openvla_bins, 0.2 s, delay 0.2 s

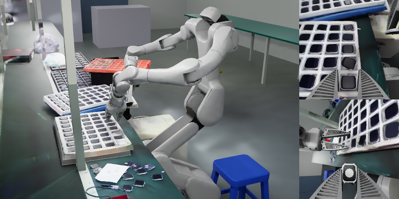R -119 16 2035, 0 78 -62, -23 61 76, 35. L -200 109 1918, -20 58 79, 94 -11 31, 49. Camera 861, 0 -94 -34

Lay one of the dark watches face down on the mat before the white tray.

121 133 137 161 123 141 65 128 128 128 128 128 128 106
